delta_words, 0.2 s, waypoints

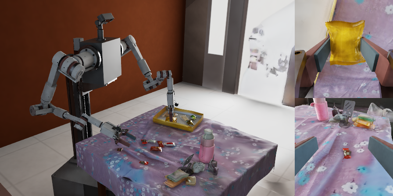R -82 766 1377, 88 35 -33, -34 -3 -94, 78. L 168 793 1759, 7 100 -6, -19 -5 -98, 48. Camera 884, 0 34 94, 100 0 0

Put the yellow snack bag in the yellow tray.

R left 1 down 1 near 1 tipaway 0 L right 43 down 13 away 98 tipaway 0 close 4
